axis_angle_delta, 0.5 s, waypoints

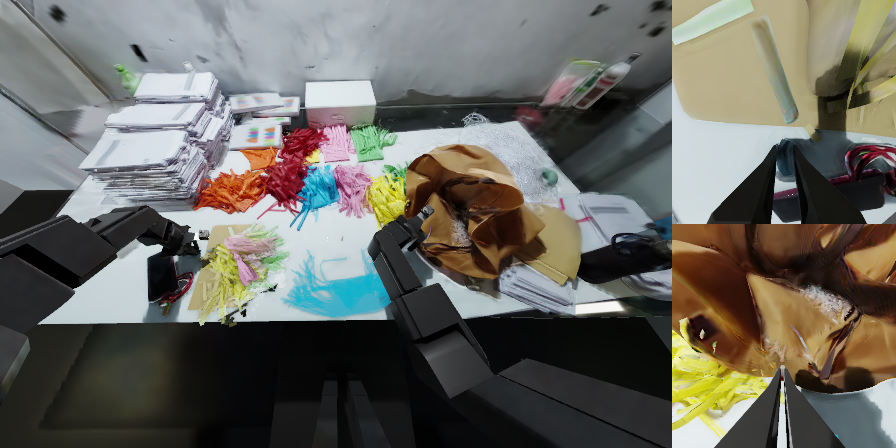R 515 -241 68, 43 -63 -65, -81 -58 2, 3. L 462 530 12, 1 -4 -100, -98 -19 0, 20. Base. Camera 218 27 641, 49 0 -87, 0 -100 0

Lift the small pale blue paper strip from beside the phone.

right position: 0.0 12.0 -0.1; rotation: 0.09 0.04 1.00 26.6; gripper: 0.0
left position: 0.4 -2.3 3.9; rotation: 0.09 0.17 0.98 15.0; gripper: 1.7
base: 0.0 0.0 0.0
